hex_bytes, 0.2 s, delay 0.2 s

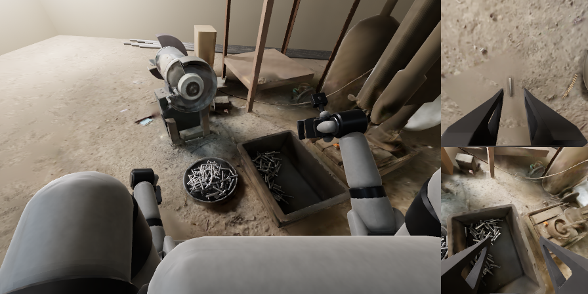R 342 437 521, 13 67 73, 98 -20 1, 89. L -286 706 358, -5 98 21, 96 -1 29, 37. Base. Camera 748, 0 72 69, 100 0 0

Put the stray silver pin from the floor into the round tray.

80080080080080080002E7CE81584C7EA7ED7FE986800800800
